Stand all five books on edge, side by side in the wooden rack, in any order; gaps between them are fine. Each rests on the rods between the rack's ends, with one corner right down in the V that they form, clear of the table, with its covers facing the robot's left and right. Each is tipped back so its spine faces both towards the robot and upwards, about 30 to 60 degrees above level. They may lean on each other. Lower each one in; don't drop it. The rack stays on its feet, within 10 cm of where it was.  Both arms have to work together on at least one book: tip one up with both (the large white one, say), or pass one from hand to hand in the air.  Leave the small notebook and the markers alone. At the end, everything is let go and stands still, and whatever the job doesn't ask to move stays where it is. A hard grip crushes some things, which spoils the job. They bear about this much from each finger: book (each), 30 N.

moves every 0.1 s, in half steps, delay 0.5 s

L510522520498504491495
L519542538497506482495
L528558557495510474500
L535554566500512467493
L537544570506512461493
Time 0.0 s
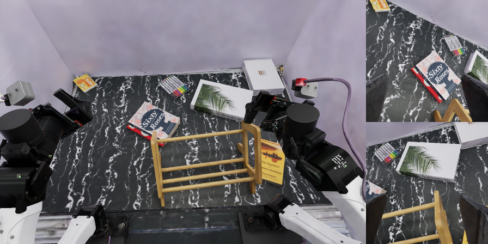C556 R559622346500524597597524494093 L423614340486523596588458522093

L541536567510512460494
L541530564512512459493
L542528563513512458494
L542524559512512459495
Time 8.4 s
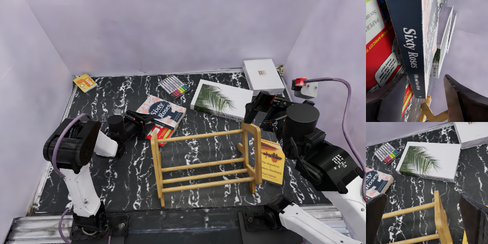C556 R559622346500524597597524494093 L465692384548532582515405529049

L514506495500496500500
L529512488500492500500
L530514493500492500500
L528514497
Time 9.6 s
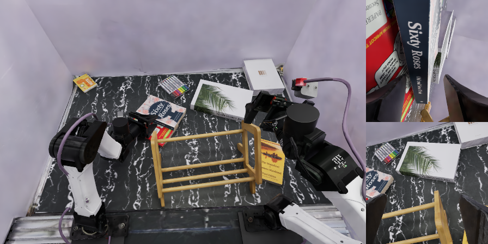C556 R559622346500524597597524494093 L467694385543531585513405528048

L520506517496504501500
L522506519496504501500
L520506513496504501500
L519506508494504502500
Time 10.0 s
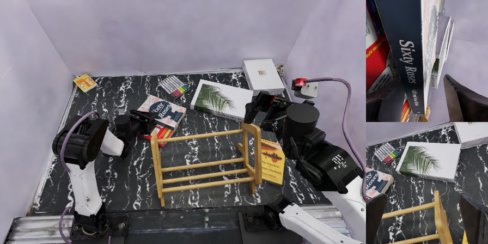C556 R559622346500524597597524494093 L468694389542530585513405527048

L518506504494504502500
L517506502494504502500
L517506502494504502500
L517506502496504501500
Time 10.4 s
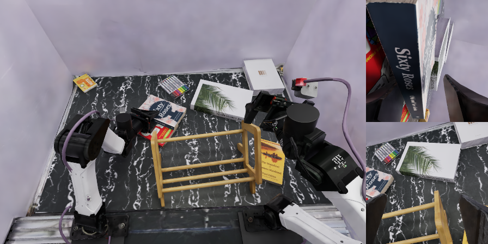C556 R559622346500524597597524494093 L469694391542530586513405527048

L516506501
L510506497
L508506497
L505506496
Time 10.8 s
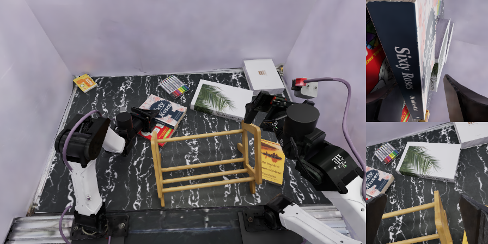C556 R559622346500524597597524494093 L469694391542530585513405527048

L505506496
L504506495
L502506496
L502504496
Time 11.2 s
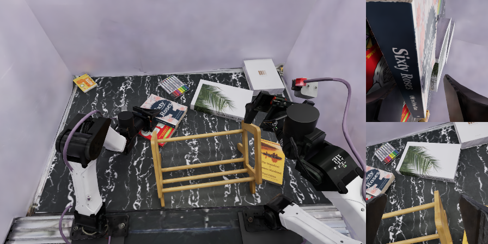C556 R559622346500524597597524494093 L470694392543531585514405528048

L502504496
L502504496
L502504496
L502504496
L502504496
L503504498497502500491
L504504499497502500491
L498484487497500500482
L490460477500500500482
L482430463502500499482
L474392455506500498482
L477394470510500497484
L482414489513498498485
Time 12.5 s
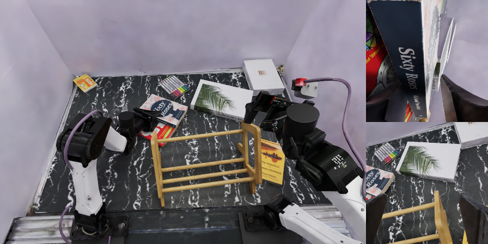C556 R559622346500524597597524494093 L471695392543533584514405529037

L488432507518498497491
L488432517524498495491
L486430518524496495491
L488430517522496493490
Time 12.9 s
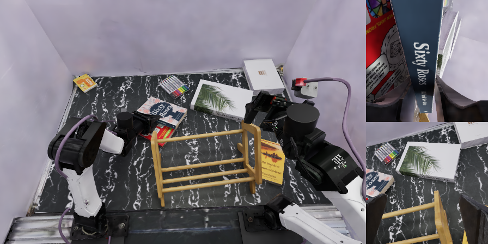C556 R559622346500524597597524494093 L470691384544540581516408537022

L488432517522498493490
L490434517522498493490
L493440518522498493490
L501454514519498496490
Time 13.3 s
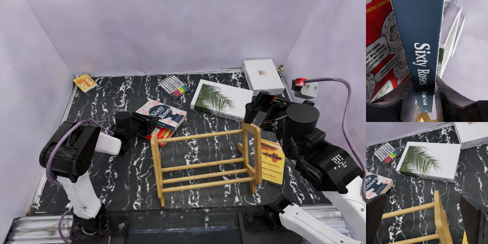C556 R559622346500524597597524494093 L470692383544542580517409538022

L504468512515500496490
L504478509510500497490
L502484506509500498490
L502490503
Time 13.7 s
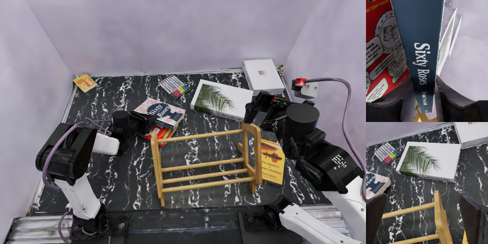C556 R559622346500524597597524494093 L468687383543539581516408536022

L502494503
hold
L502504499
L502506499
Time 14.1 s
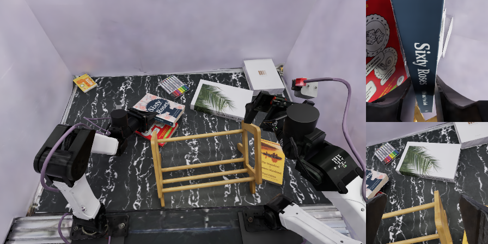C556 R559622346500524597597524494093 L468684385543534583515406531022

L502506499
L500506500
L500506500
L499506498
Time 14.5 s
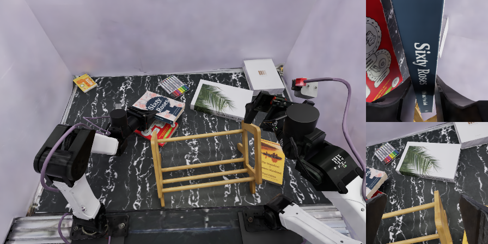C556 R559622346500524597597524494093 L468682385544532584514405528022

L500506500
L499506498
L520482507497502510490
L544456515498504517490
L564430519496506525490
L575398523503506530490
L570386517505504534490
L560398507500500537490
L553416490494498542490
L547426480490498547490
L541426464490498550490
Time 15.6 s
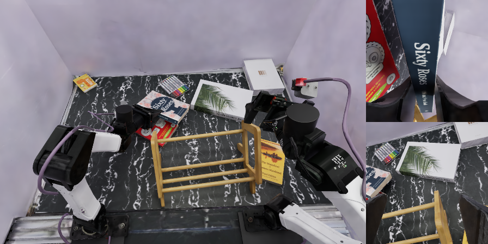C556 R559622346500524597597524494093 L478677386545536581522407530022

L534418455493498550490
L522410443496498551490
L514404435497498550490
L502404426500498553490
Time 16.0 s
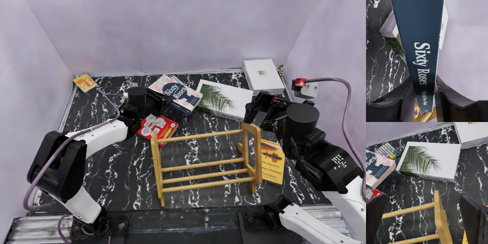C556 R559622346500524597597524494093 L490660387544540581535410526022

L493406420499498556490
L481412412500498557490
L471418409500496560490
L457430407502496563490
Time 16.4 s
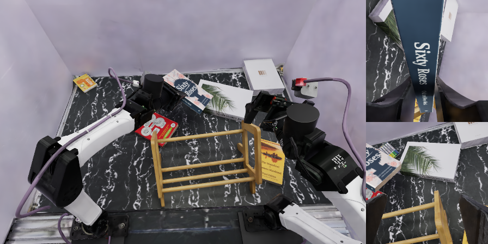C556 R559622346500524597597524494093 L501647380540549578552418525022

L447440407502496566490
L440458410503494570490
L435472414505494576490
L438502434503492570490
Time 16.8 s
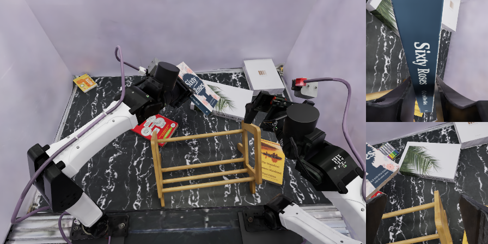C556 R559622346500524597597524494093 L507630368535553578566427520022

L438526454502490563490
L439540476501488554490
L445536486502486546490
L454526492506488541490
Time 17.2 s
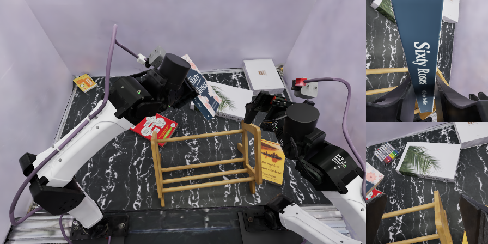C556 R559622346500524597597524494093 L507614352529553579578438513022

L463518490506490535490
L464514489507492532490
L464512495507490532490
L461510502507488530490
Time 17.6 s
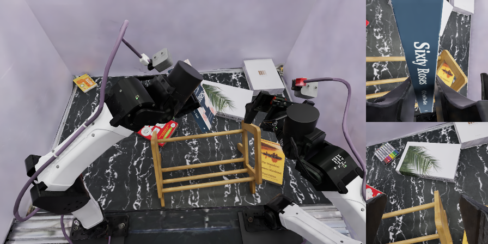C556 R559622346500524597597524494093 L504614345521557579587451512022

L462510506506488528490
L462510509506488525490
L463510510506488525490
L463510510506488525490
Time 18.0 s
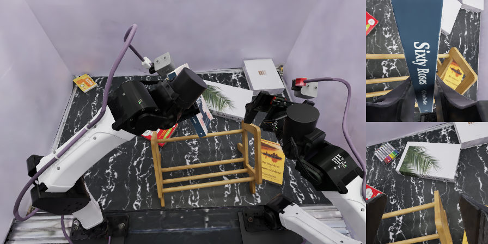C556 R559622346500524597597524494093 L504615342519558579589456511022

L464510509506488525490
L466510508505490524490
L469510506504492519490
L472506503504492515490
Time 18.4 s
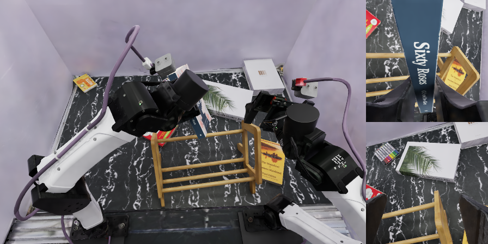C556 R559622346500524597597524494093 L504615341519558579590457510022

L480502503503494510490
L487502502502496506490
L496500501
hold
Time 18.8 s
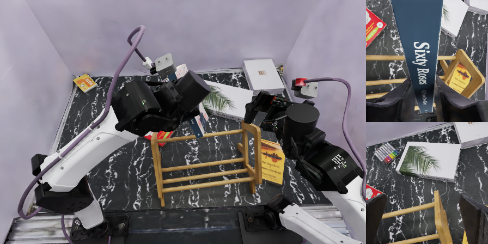C556 R559622346500524597597524494093 L502616342513558580592462513022

hold
hold
L511524482496502505490
L521546464494504509490
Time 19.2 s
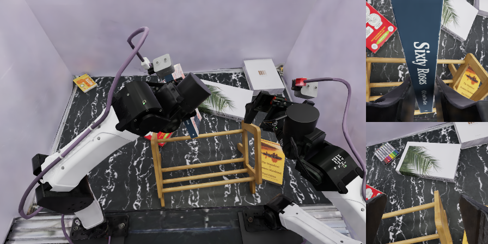C556 R559622346500524597597524494093 L499616342508557582593466515022

L527566452492504513490
L528584447489502516490
L522582449491498514490
L517576452492494513490
L516584455492494516490
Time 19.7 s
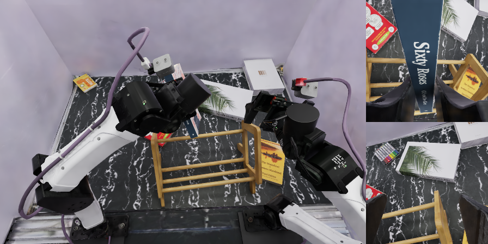C556 R559622346500524597597524494093 L500617341508557582594467513022

L516590455490494520490
L510588460491494522490
L509594466490494523490
L506598471489494526490
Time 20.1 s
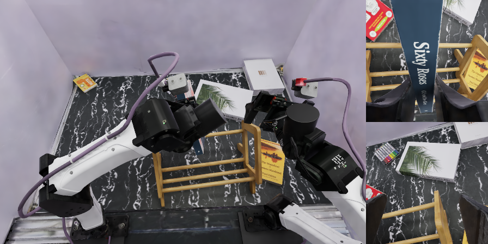C556 R559622346500524597597524494093 L506627331509561579596474510022

L500588480488494524490
L499590486486494525490
L495586486485496526490
L492584486484496525490
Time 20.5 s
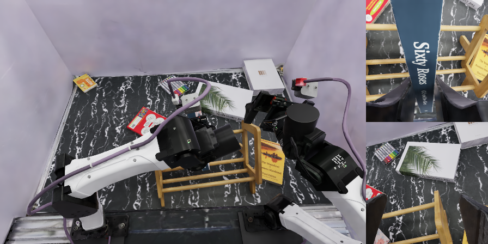C556 R559622346500524597597524494093 L512638324506565576597480510022

L488580484484498522490
L485572484484498519490
L485562484486498515490
L488550487487498512490
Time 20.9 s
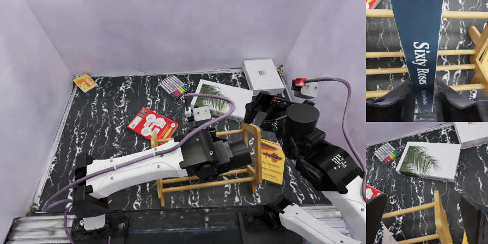C556 R559622346500524597597524494093 L516648323500567574598487512022

L488548487488498511490
L485548486490498513490
L482550486490498513490
L482550486490498513490
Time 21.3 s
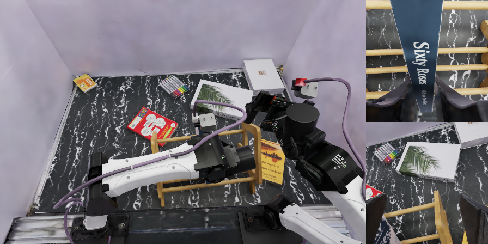C556 R559622346500524597597524494093 L516656322495569572599494513022

L482548486490498513490
L483540488491498512490
L480534487491498512490
L479530486491498512490
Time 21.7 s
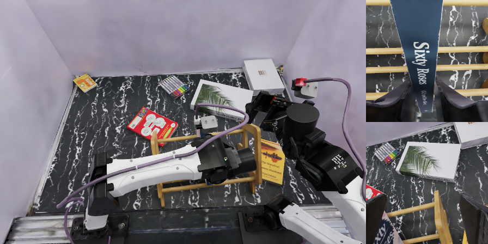C556 R559622346500524597597524494093 L517659322495570571599494513022

L478528487491498512490
L478528487491498512490
L476528488490498513490
L479526488491500512490
